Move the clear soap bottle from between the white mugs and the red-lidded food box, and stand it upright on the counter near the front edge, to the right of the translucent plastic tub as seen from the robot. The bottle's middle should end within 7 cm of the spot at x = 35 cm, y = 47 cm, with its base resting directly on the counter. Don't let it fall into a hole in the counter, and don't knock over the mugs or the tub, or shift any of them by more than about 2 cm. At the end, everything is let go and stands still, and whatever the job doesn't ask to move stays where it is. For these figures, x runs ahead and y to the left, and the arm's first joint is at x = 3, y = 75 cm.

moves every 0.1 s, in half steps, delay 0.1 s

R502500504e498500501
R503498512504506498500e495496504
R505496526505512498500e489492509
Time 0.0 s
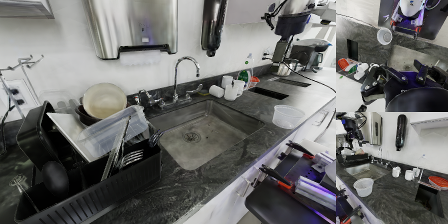C529 R603531381516598515434522428084e677455287

R509494546512520497500e481488517
R513490569517526495500e472482525
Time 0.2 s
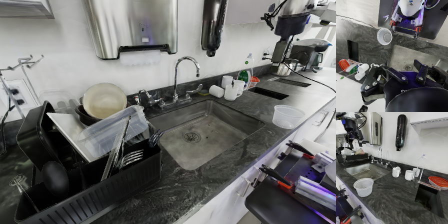C529 R603531382517597516433523430084e677455288

R515484588522532495500e465476535
R515480605525538493500e456472544
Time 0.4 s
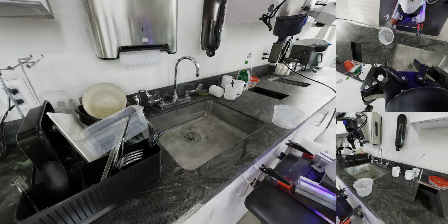C529 R605531386519596519429527435084e676454289

R517478617528544494500e449468553
R518480630531548495500e444468562
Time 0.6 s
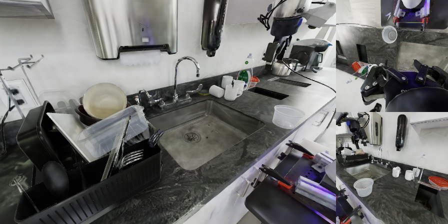C529 R606530392522595523423532444084e674453291

R520480640535550495500e441468570
R524482649538552496500e438468578
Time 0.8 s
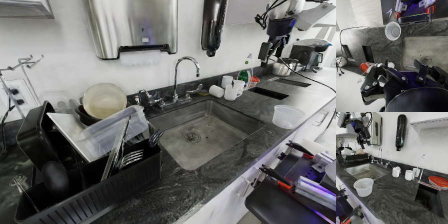C529 R608529401526592528418537457084e670451294

R526482654540552498500e436472583
R529484660543552499500e437474589
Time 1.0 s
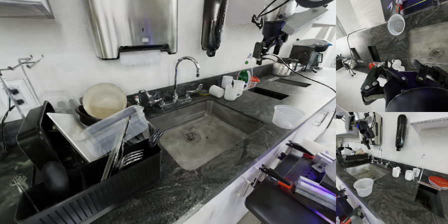C529 R611528411531589533413541472084e667449299

R531486664545552502500e436478594
R533488665547550503500e439484599
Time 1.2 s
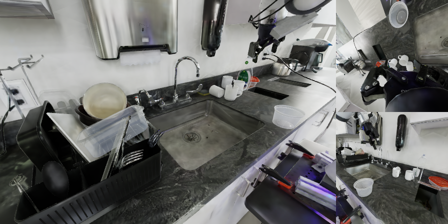C529 R613527422536585538411543488084e663447304

R536492666548548505500e440488603
R538496665548546505500e444494606
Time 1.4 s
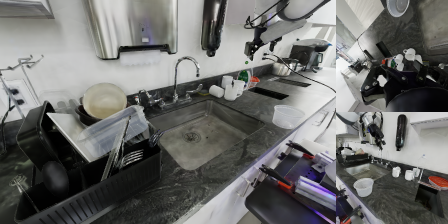C529 R616526433541580544410543505084e659446310

R537502663549544507500e446498607
R538506660548540510500e451504607
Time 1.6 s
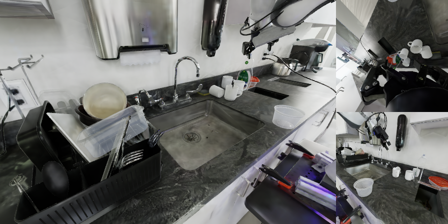C529 R620526444545575548411540521084e656445316

R537512654548536510500e455508607
R538516647546530510500e460512603
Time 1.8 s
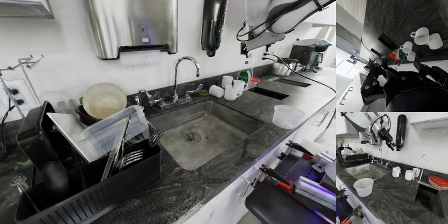C529 R623527454549570552413535535084e652445323

R538518641544526511500e465516599
R536522631541524513500e469520594
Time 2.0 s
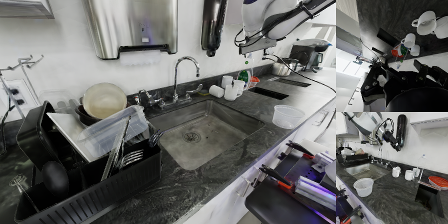C529 R627528464552565556415529545084e650446330

R536524622538520512500e474522590
R534524612535516511500e478524584
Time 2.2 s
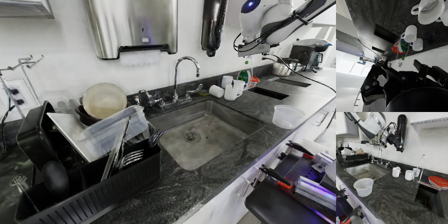C529 R630530472554560559418521553084e648447336

R532526602533514510500e483524575
R526524589529510511500e487524569
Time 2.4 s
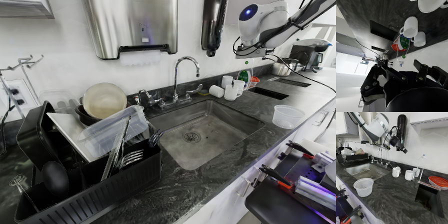C529 R633533479555556562420514558084e647449342

R521522578525508511500e489522559
R516518565519506509500e491520550
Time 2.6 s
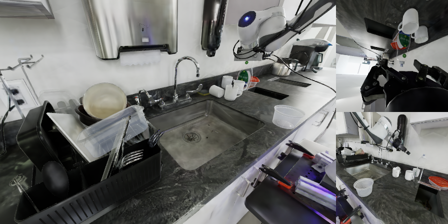C529 R635535485556554564422508562084e646450346

R511512554516504506500e494516540
R507506541511502504500e495512528
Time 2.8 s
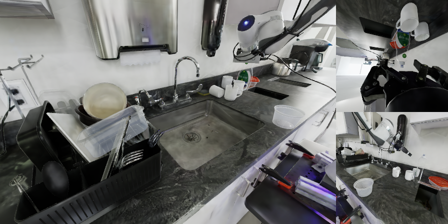C529 R637537488556552565423504564084e645451349

R503500531508500503500e497508519
R502496523505498502500
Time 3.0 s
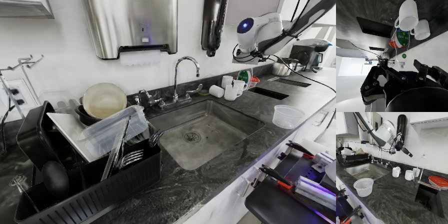C529 R637538490556551565424502565084e645452351

R500494520
R501494517
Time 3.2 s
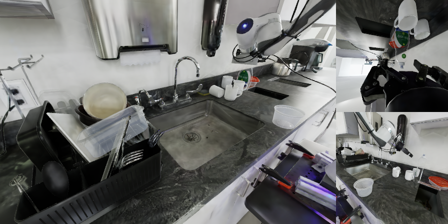C529 R637538491556551565424501565084e645452351

R501494517
R502496514
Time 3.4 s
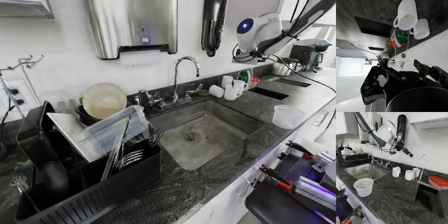C529 R637538491556551566423501564084e645452351

R502500510
R500500504
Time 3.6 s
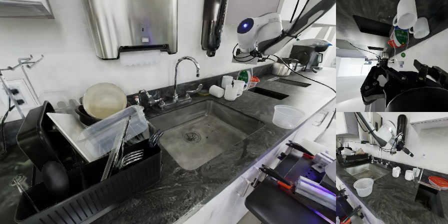C529 R637537492555550566423500564084e645452352

hold
hold
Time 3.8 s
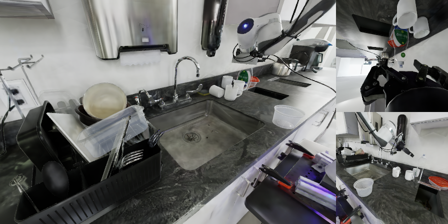C529 R638537493555550567423500564084e645453352

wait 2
R501504506
R503508516
R510518537
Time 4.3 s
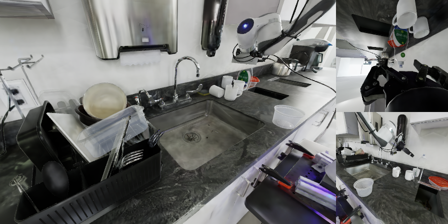C529 R637538493555550567423500564084e645453353

R515526554
R522532565
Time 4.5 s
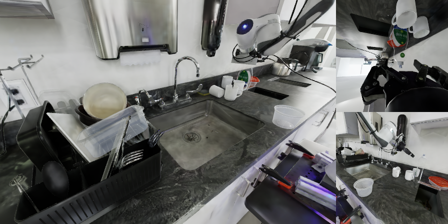C529 R638538495555550567423500564084e644454354

R525536568
R528536564
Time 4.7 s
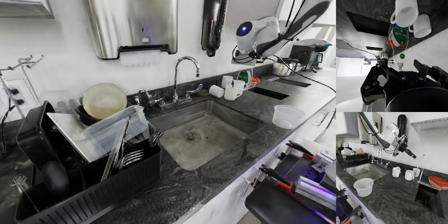C529 R640541499555550567423500564084e644455358

R528532558
R527528551
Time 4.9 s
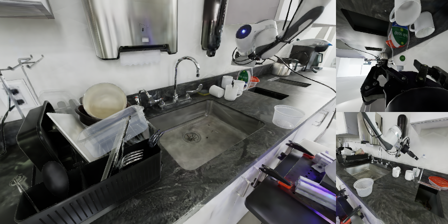C529 R642543504555550566423500564084e644458362

R526524545
R522522540
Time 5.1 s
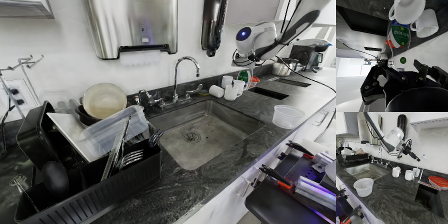C529 R645546507555551566423500564084e644460365

R520520535
R518516531
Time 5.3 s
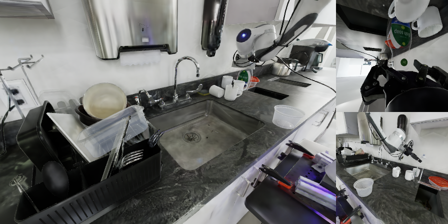C529 R647548510555551566423500564084e644461367

R515514528
R512510523
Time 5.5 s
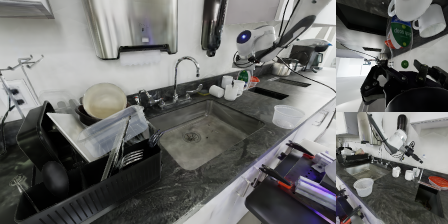C529 R648549511555551566423500564084e644463369

R509508520
R506506515
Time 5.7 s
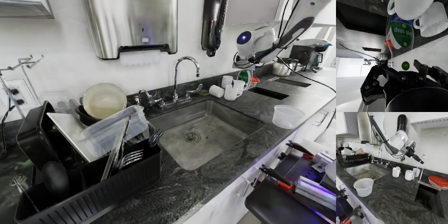C529 R649550513555550566423500564084e644463370

R505504511
R503502507
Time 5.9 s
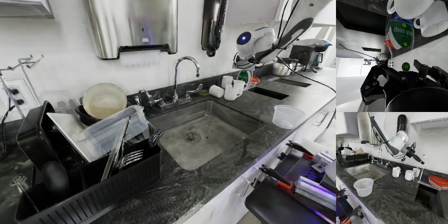C529 R650550514555550566423500564084e644464371

R501500506
R500498504500500500460
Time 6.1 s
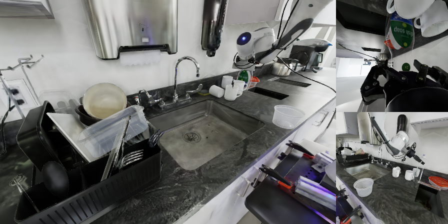C529 R650551514555550566423500564084e644464371

R500498504500500500460
R501500502500500500460
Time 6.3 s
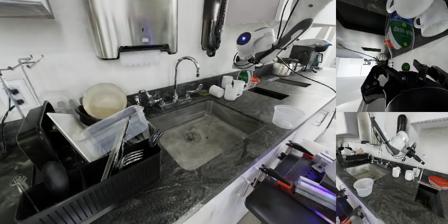C529 R650550514555550566423500564077e644464371

R501500502500500500460
R500502500500500500460
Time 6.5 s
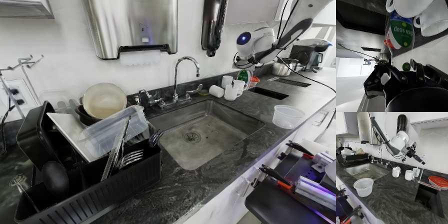C529 R650550515555550567423500564064e644465371

R500502500500500500460
R500502500500500500460
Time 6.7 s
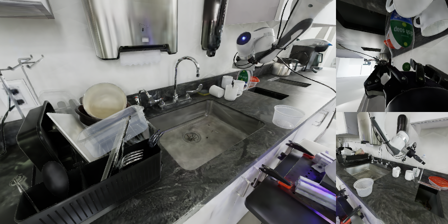C529 R650550515555550567423500564063e644465371

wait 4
R501496497
R501490497
R506480493
R510472489
R513468485
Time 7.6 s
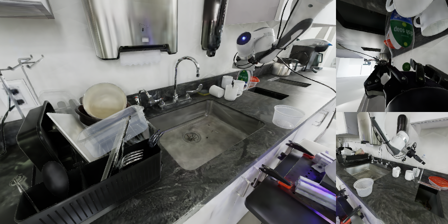C529 R650550515555550567423500564063e644465371

R514462483
R512464482
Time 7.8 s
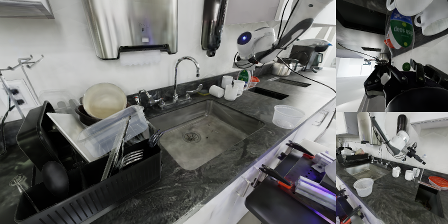C529 R651550515555550567423499564063e644464371

R507470482
R505476481
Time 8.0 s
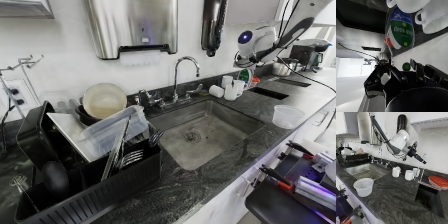C529 R651548515555550567423499564063e645464371

R504480479
R504482479
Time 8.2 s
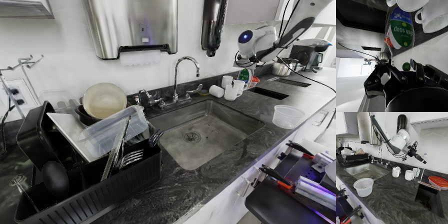C529 R652548515555550567423499564063e645464371

R504482479
R504484479
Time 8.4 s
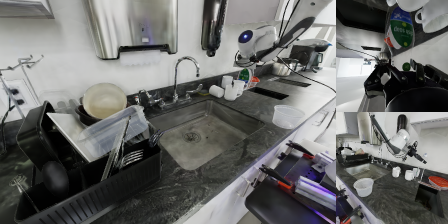C529 R652547515555550567423499564063e645464370

R503488481
R502494486
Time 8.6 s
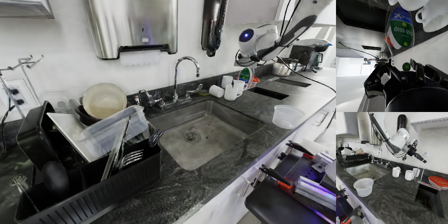C529 R652546514555549567423499564063e645463369

R501500493
R499504498
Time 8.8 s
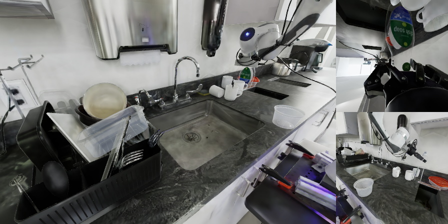C529 R652545513555550567423500564063e645462368

R498506501
R497504503
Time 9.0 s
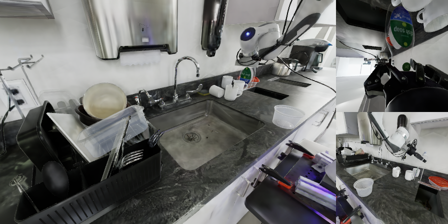C529 R652545512555550567423500564063e646461368

R497504503
R498502505
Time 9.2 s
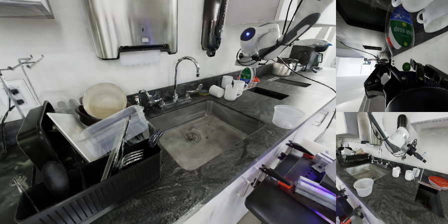C529 R652545512555550567423500564063e646461368

R498502505
R498502505
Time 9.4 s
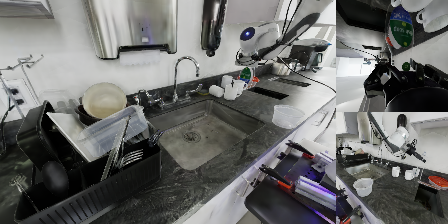C529 R652545512555550567423500564063e646461368

R498502505
R501502506
R501500506
R501500506
R501500506
R498500505
R498500505
R498502505
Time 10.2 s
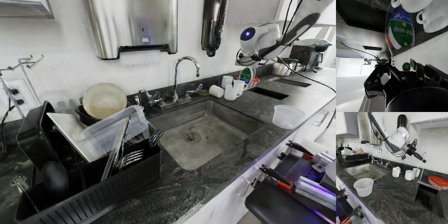C529 R652545512555550567423500564063e646461368

R500502504
hold
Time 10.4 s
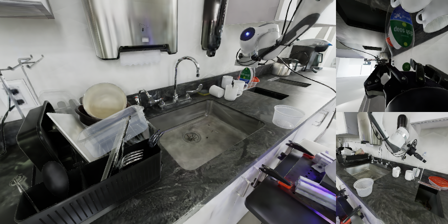C529 R652545512555550567423500564063e645462368

hold
hold
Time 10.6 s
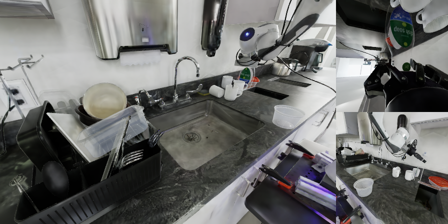C529 R652546513555550567423500564063e645462368

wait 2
R509496492
R520496485
R537492466500504500490
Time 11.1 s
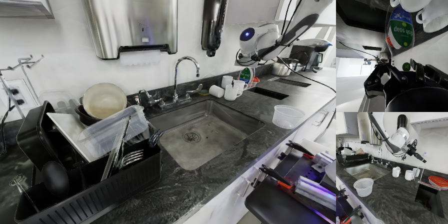C529 R652546513555550567423500564063e646462368

R554488450500506500490
R563484429500506500490
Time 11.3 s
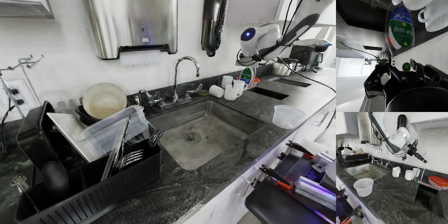C529 R655546513556550566424500565063e646462368

R565480410500506500490
R560480397502506499490
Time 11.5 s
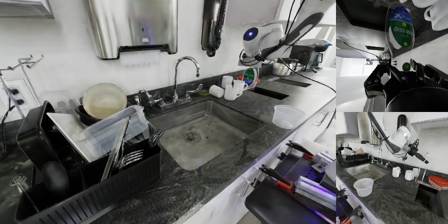C529 R659546510558551564425501567063e647460366

R551480388502506499490
R542482381504506500490
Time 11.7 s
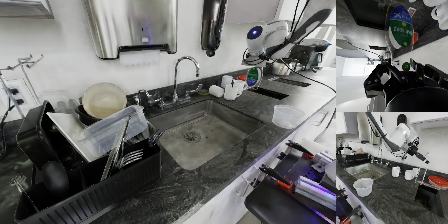C529 R664545505559551562427501568063e649458363

R536484377504506500490
R528486374504506500490
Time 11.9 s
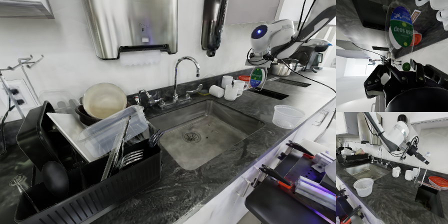C529 R667544499560551561428501569063e650455358

R524486371504508498490
R520488371504508498490
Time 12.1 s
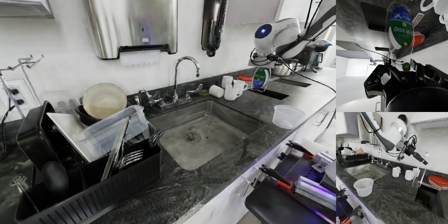C529 R669544492561552560429501571063e651452353

R515488371505508498490
R511488371505506498490
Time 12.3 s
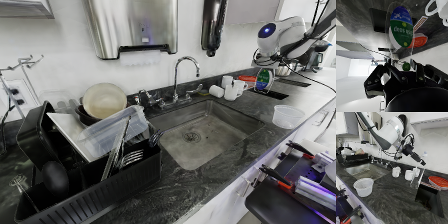C529 R670544485562552558431501572063e652450348

R509486371507506497490
R510486373507506497490
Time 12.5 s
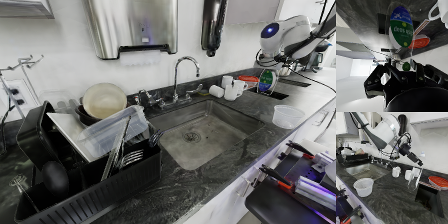C529 R671544478563552557432502574063e653449343

R510486373508506499490
R511486375508506499490
